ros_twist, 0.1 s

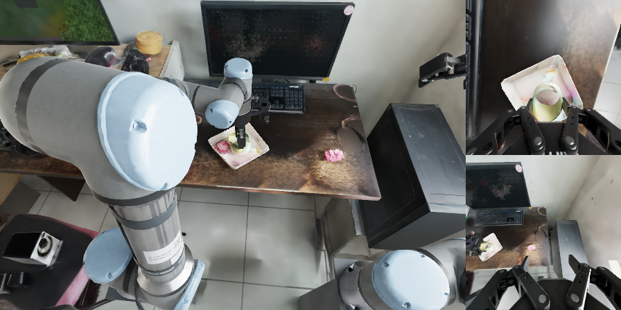R 366 -389 415, 46 -2 -89, -3 -100 1, 88. L 459 63 63, 0 0 -100, -98 -18 0, 67. Camera -102 11 790, 56 8 -83, 9 -100 -4

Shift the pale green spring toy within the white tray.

right_twist: {linear: {x: 0.000, y: 0.000, z: 0.000}, angular: {x: 0.00, y: 0.00, z: 0.00}}
right_gripper: {position: 0.088}
left_twist: {linear: {x: -0.024, y: 0.009, z: 0.003}, angular: {x: 0.00, y: 0.00, z: 1.27}}
left_gripper: {position: 0.027}
